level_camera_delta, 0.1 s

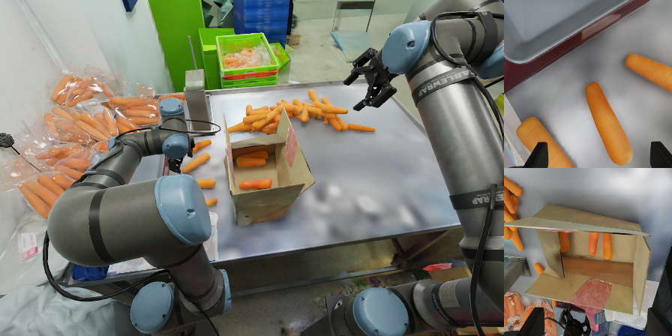R 269 375 570, -45 87 18, 12 26 -96, 87. L -294 748 649, -12 99 9, 38 -4 93, 88. Camera 935, -1 77 64, 100 1 0

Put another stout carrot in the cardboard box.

R500500500500500500499 L520543514498481504500
